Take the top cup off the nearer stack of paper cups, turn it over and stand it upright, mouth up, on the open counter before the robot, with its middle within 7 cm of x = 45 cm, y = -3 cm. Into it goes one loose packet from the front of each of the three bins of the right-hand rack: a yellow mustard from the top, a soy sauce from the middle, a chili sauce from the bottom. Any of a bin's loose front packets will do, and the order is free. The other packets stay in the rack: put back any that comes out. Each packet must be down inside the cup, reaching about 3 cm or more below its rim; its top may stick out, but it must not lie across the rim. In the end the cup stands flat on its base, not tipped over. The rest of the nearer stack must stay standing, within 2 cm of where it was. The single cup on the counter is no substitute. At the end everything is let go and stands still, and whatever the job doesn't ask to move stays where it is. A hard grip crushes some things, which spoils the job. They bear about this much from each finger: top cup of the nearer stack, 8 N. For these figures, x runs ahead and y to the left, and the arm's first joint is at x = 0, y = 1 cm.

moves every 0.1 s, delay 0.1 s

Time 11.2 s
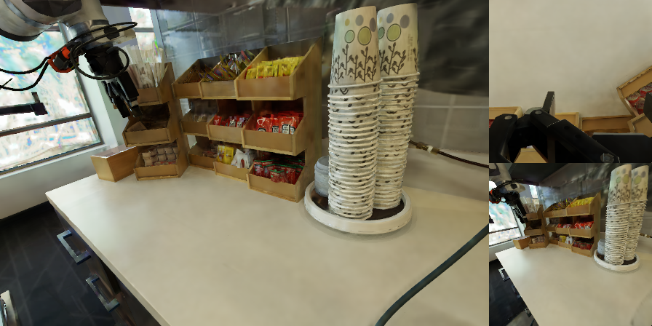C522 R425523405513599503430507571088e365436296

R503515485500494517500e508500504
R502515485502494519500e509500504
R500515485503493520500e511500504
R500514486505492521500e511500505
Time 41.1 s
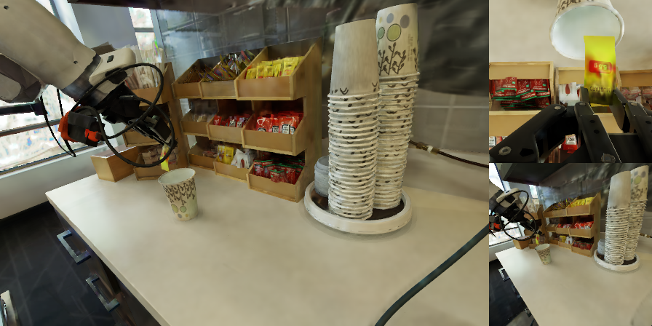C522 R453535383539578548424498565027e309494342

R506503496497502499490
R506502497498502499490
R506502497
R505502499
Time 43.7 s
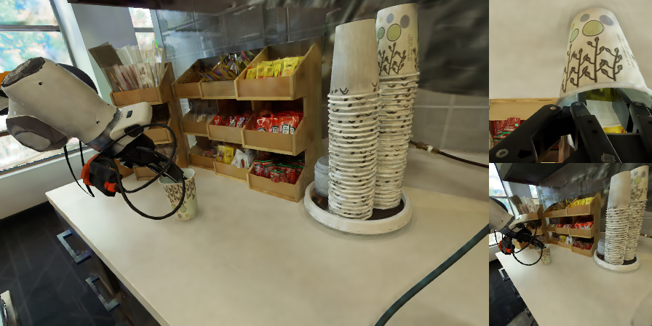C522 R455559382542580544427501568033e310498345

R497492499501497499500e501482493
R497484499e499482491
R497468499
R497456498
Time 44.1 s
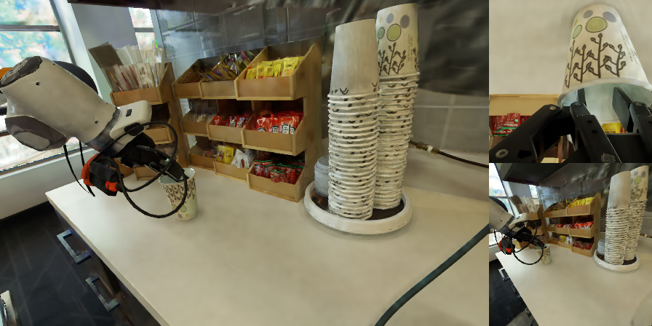C522 R456557381542579545426501567034e310496345

R515457499499500502500
R532463501499501504500
R557479503498502506521
R579490503497503507521
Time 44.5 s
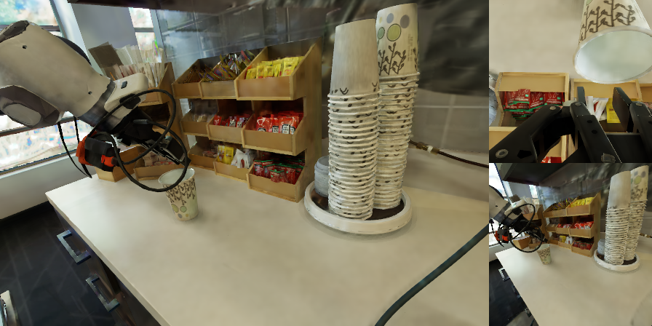C522 R461545380544578545426503568035e315491347

R590507505499502504518
R592521510502501501509
R584534516505499498500
R576540521507499496500
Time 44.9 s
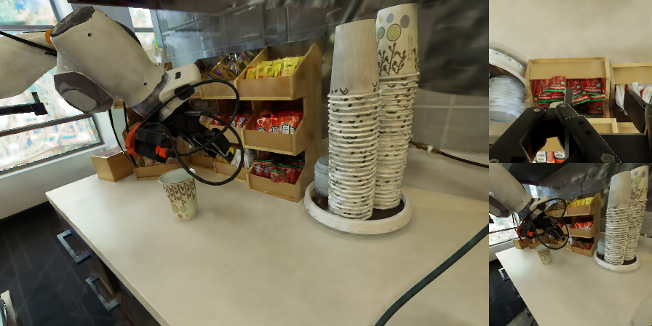C522 R487547379545578543429501571055e339485362

R560535521506499495500
R547528519505499495500
R528515516502499496500
R515505513
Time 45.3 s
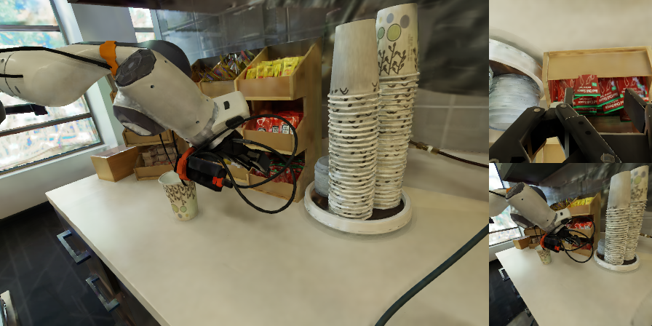C522 R506558382548573549429499571055e359487370

R506500510
R502498509
R501500506
R501500505
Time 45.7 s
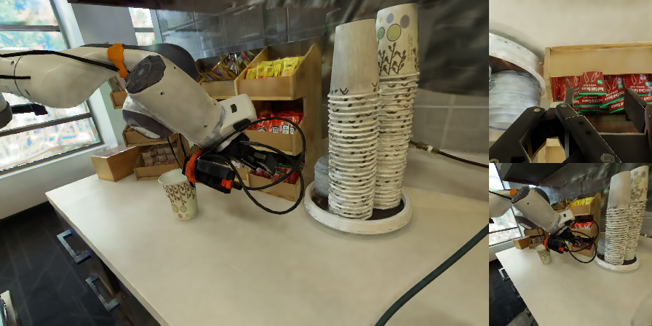C522 R507558384548572550429499570055e361487370

R500501504
R500501503
hold
hold
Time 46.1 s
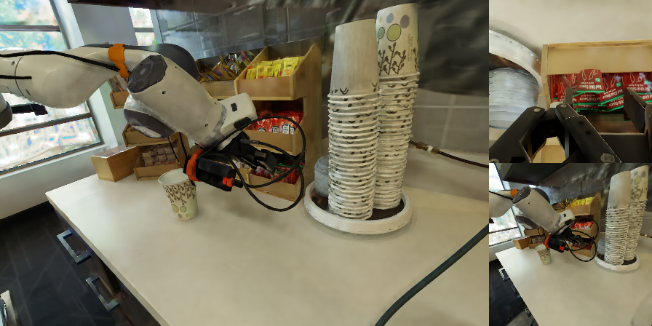C522 R507558385548572550428500570055e361488370

hold
hold
hold
hold
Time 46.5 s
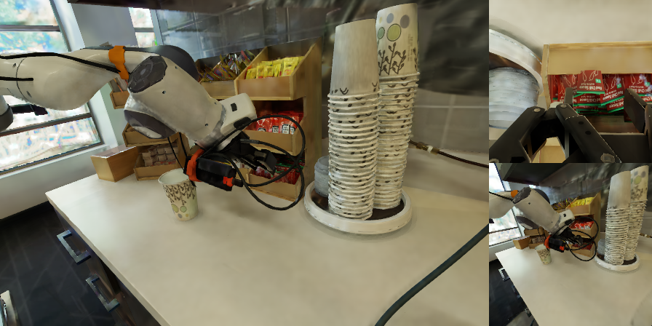C522 R508558385549572549428501570055e361489371

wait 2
R503505502
R505510504
R510515507
R514519509
R517516509
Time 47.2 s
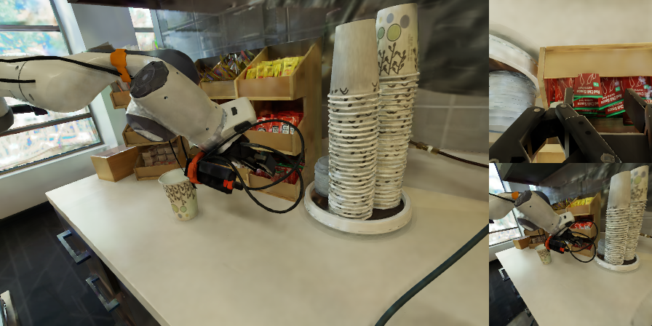C522 R508561387549572550428500570055e362490371

R517512508
R516508508
R515506509
R514505509
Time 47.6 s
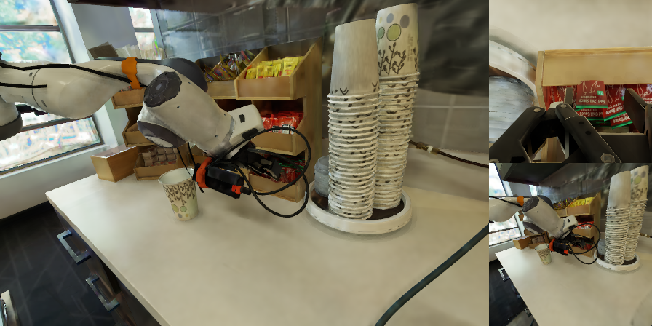C522 R511565389548572549428501570055e365493372

R513505509
R512504508
R511503506
R509501504
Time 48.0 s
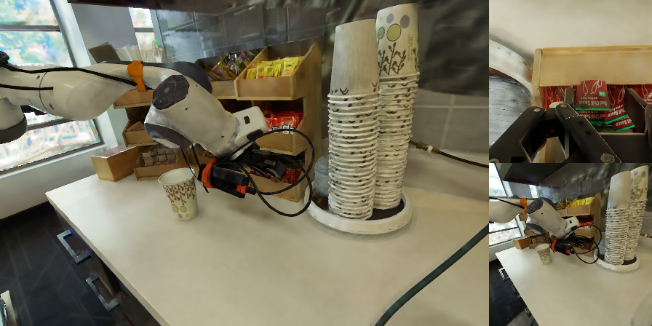C522 R513566391548572549428501570055e366494373

R508500502
R507499501
R507499501
R506499501
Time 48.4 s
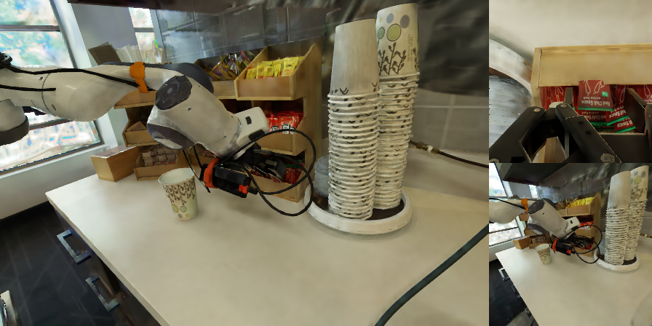C522 R513567392549572549428501570055e367495373

R505499501
R504500500
hold
hold
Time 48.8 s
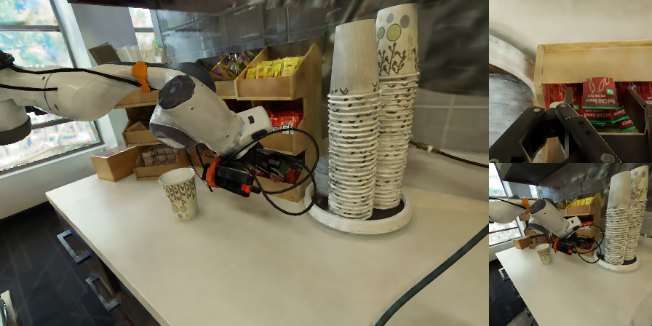C522 R515566392549572549429501570055e368495373

hold
hold
hold
R499499500500500500460
R499499500500500500460
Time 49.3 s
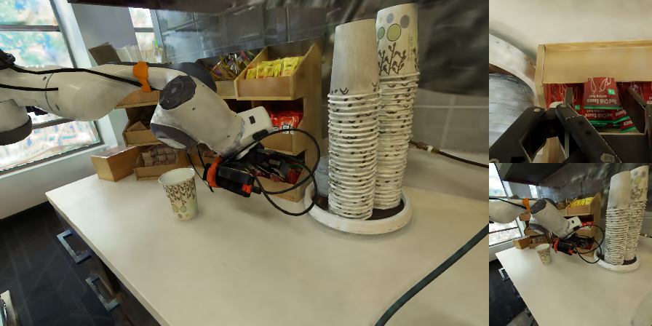C522 R515567392549572549429500570053e368495373

R499499500500500500460
R499499500500500500460
R499496501501500499465
R500493502503500498466
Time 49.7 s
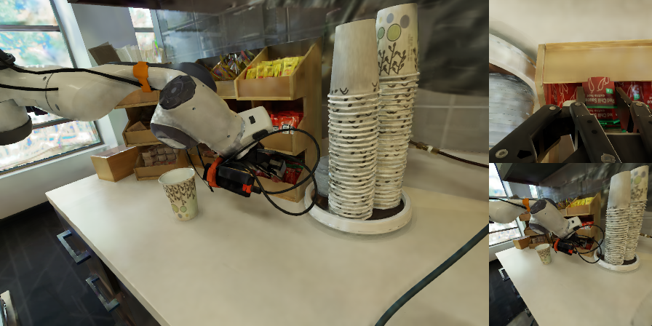C522 R515566392549572549429501570033e368495373

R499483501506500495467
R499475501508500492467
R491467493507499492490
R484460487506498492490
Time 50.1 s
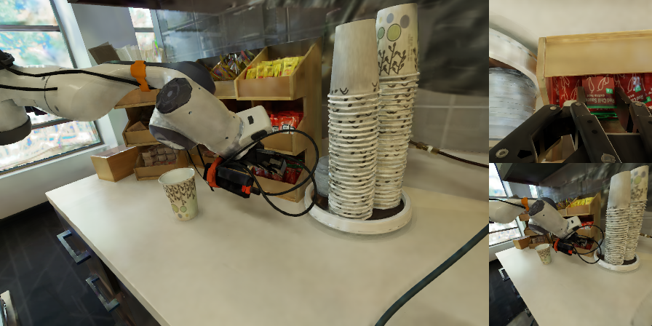C522 R516564392552568552430499572033e367495373

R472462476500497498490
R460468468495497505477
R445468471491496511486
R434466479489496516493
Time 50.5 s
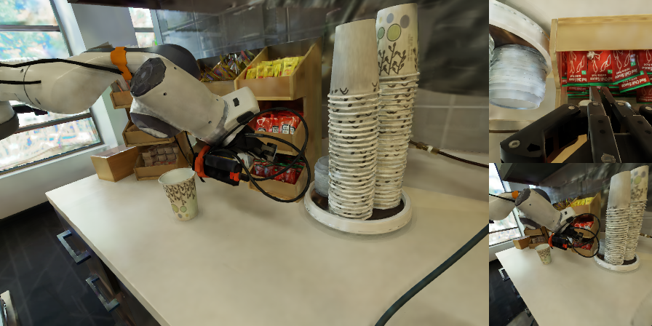C522 R510551385554569548431504572000e359491371

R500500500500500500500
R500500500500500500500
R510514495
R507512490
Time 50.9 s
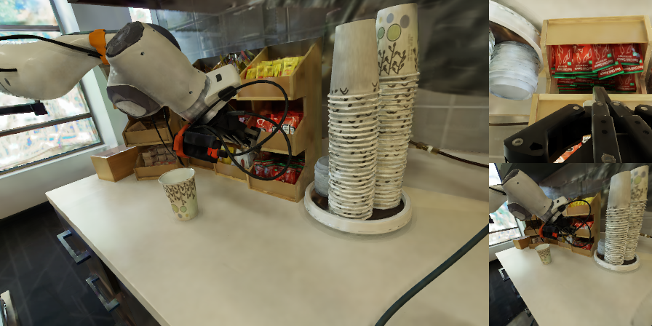C522 R505547385552572546431504572000e354487368

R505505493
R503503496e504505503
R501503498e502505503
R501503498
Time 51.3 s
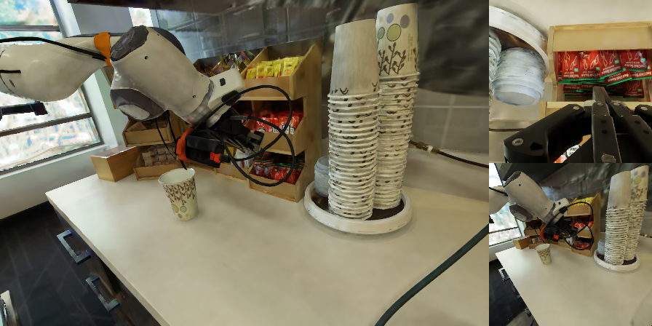C522 R506547384552572545431504573000e355487369

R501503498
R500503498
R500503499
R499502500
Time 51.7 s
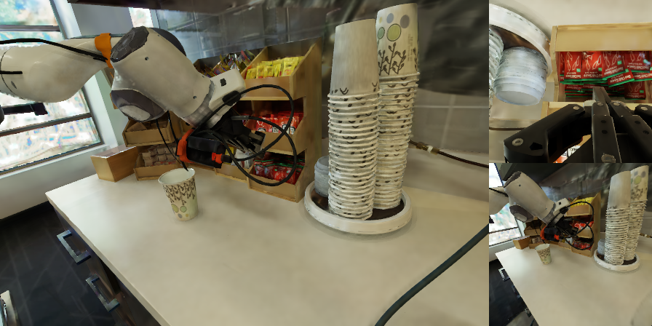C522 R507548383553572545431505572000e356488369

hold
hold
hold
hold
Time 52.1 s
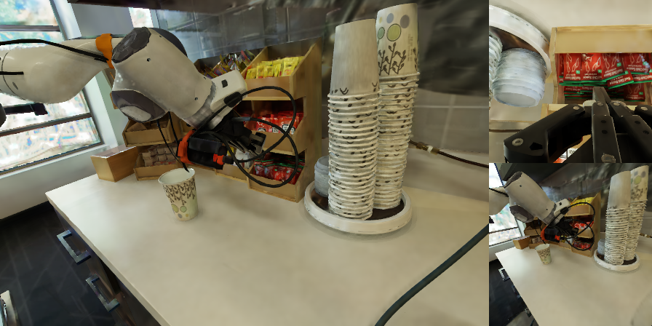C522 R507548383552572546430505571000e356488370

hold
R501503502500499500540
R503506503501499500540
R509516505501497501540
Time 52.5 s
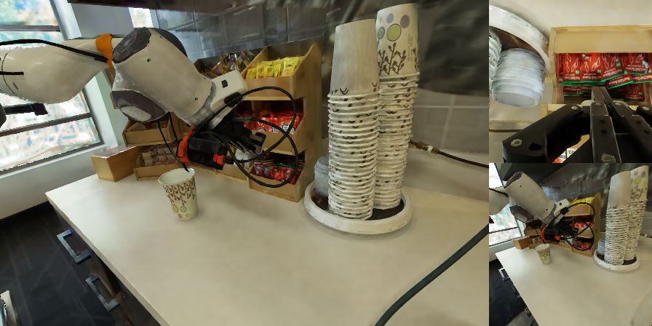C522 R507549384552572546430505571007e357488370

R515524507501496501534
R520529508501495501525
R522531509501495501516
R522530511502494501507
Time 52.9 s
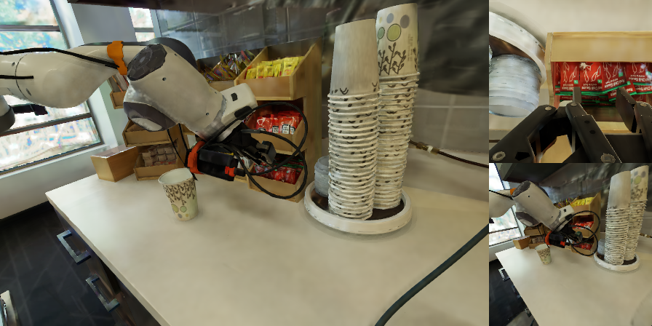C522 R509556385549572549427503568043e362490371

R522529512502494501500
R518522511501495500500
R514516510501496500500
R509507509
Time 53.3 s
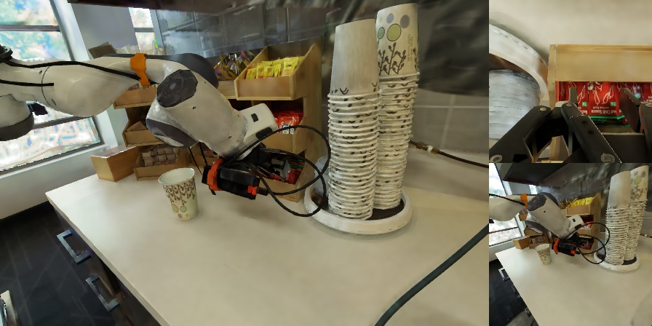C522 R515565387545572553424501564047e371493373

R504501508
R502497507
R501496506
R501496505
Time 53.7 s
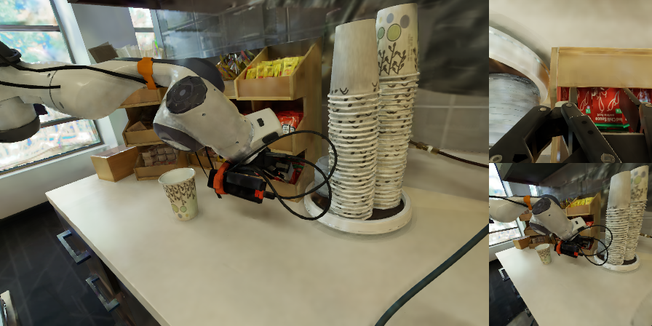C522 R517567388544572553423501563047e373494373

R501496504
R501496503
R500497502
R500497501
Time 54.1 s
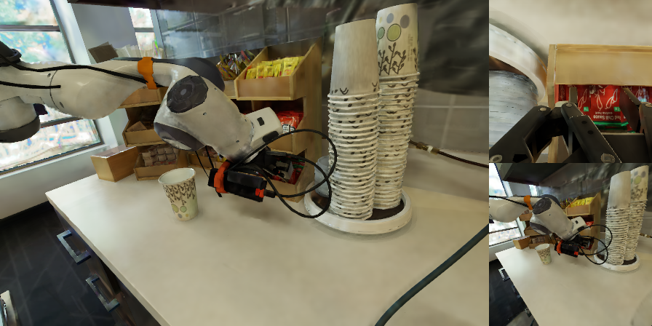C522 R517567389544572554422501563047e373494373

R500497500
R500498500
R500498499
R500498499
R500498499
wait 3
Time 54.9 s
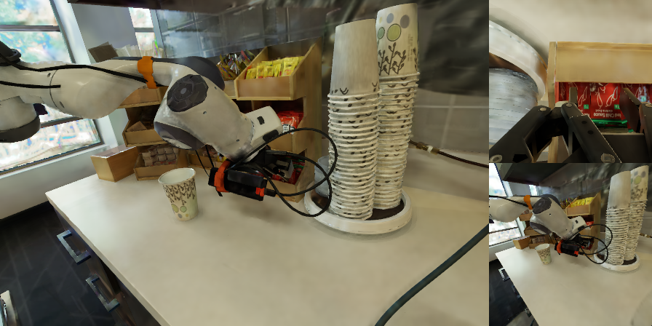C522 R517566389544571554422501563047e373494373

hold
R500501501
R500502502
R501503503
R501504505
R502505506
R502506507
R502507507
R503508506
R504509506
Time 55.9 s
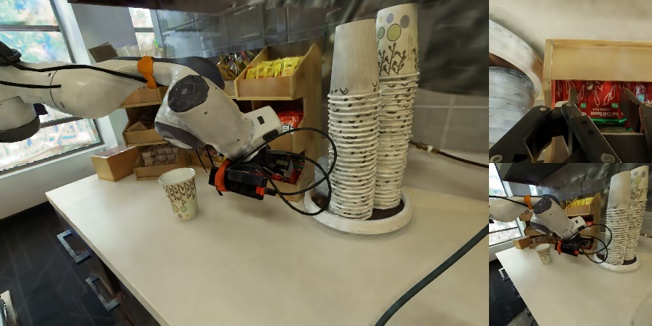C522 R517566391544571555422501562047e373494373

R505509506500502500500
R505509505
R505509505
R506509505
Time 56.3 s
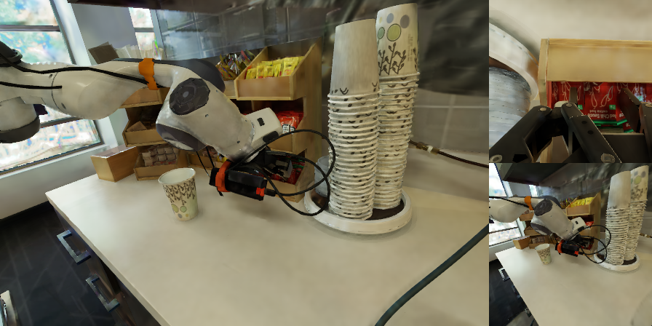C522 R517567392544571555422500562047e373494373

R506509505
R506510505
R506510505
R506510505
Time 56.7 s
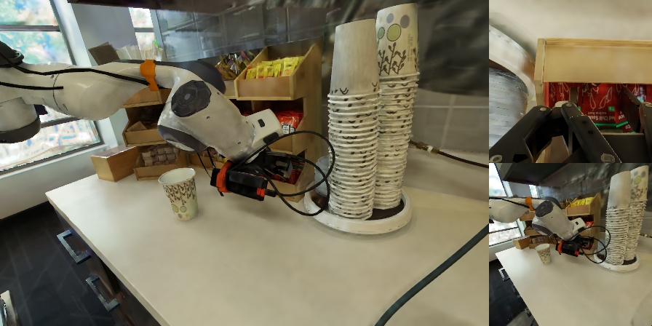C522 R517568393544571555422500562047e374494373

R507510505
R506509504
R506509502
R505508501499503500500
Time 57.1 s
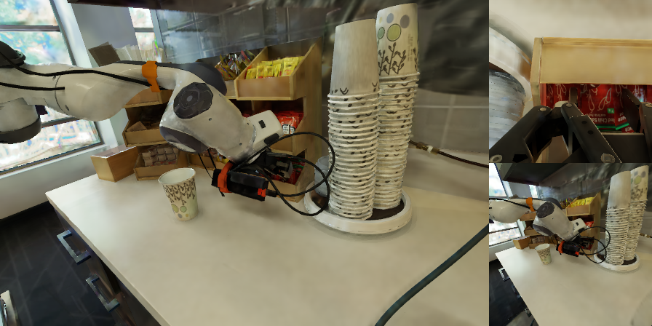C522 R517569395544570556422500562047e374495373

R505508500499503500500
R505508500
R505508501
R504507501
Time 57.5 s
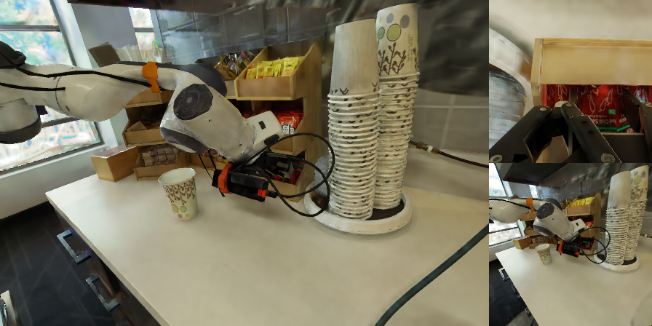C522 R518569395545570555422500563047e374495373

R504505500
R503503500
hold
hold
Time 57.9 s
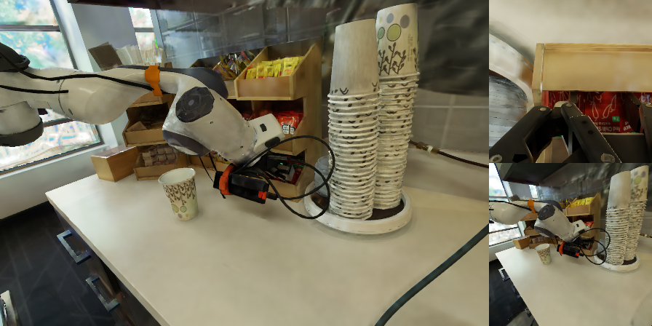C522 R518571395545571554423500564047e374497374

R501499501
R501498501
R501498501500500500460
R501498501500500500460
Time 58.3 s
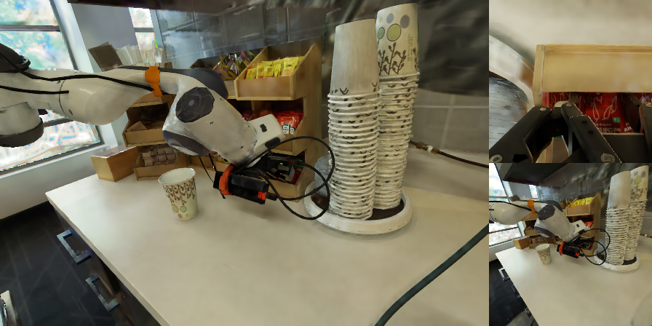C522 R518571395545571554423500564046e374497374

R501498501500500500460
R502498500500500500464
R502499501500500500467
R502499501500500500467
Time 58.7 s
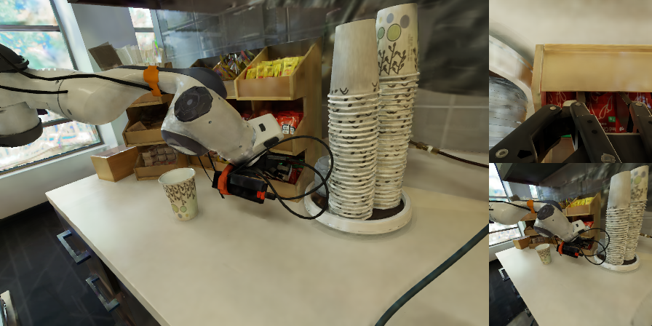C522 R518571394545571554423500564033e374497374

R502499501500500500467
R502499501
R502499501
R502499501
R502499501
R502499501
R502496501503500498490
R502493502506500495490
R503488502511500491490
R503482502515499486490
R502476502517498484490
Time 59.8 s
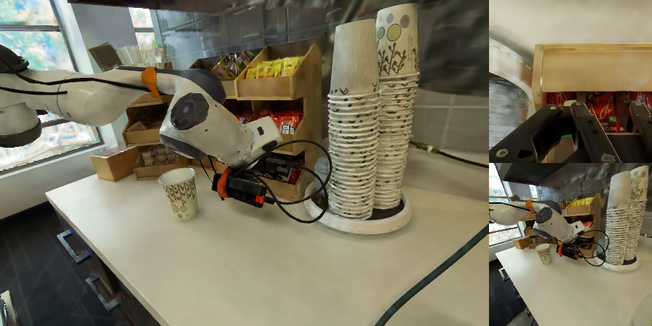C522 R518570394548566557424499565033e373497374

R500470502517498484490
R493468501513497488490
R486468498509496492490
R477468491502495497490e484466489
